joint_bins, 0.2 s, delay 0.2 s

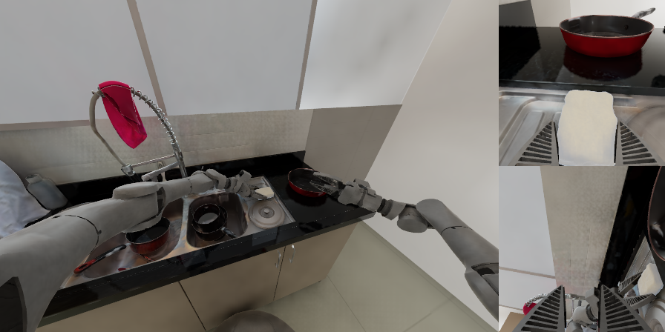R joints -31 -49 1 -56 84 -73 57, 591 -283 180, 58 81 9, 18 -1 -98, 45. L joints -14 25 87 -46 -55 3 -41, 705 -47 -7, 32 -77 -54, -92 -39 0, 78. Base. Camera 51 26 559, 87 0 -50, 0 -100 0

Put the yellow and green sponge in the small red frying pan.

128 128 128 128 128 128 128 97 126 136 128 112 127 134 133 82 128 128 128
